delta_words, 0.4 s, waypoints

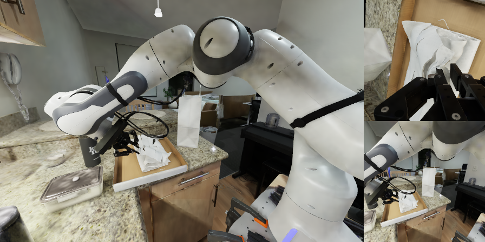R -204 307 507, 58 72 39, -51 69 -52, 18. Camera 418, 1 29 96, 100 -2 0

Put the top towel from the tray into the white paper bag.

R right 7 up 3 near 3 tipleft 1 close 17
